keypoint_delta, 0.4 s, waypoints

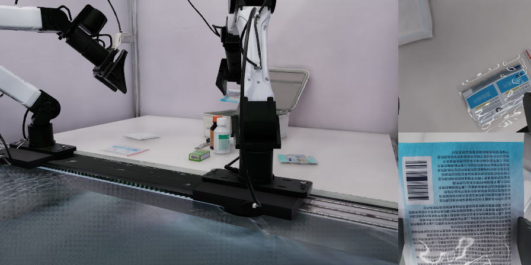R 133 77 1123, 20 62 76, 96 5 -29, 75. L -240 52 994, 67 63 40, 51 1 -86, 85. Camera 237, 0 19 98, 100 0 0

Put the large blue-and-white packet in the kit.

R533580529598528460506519449 L500500500502500496497500504
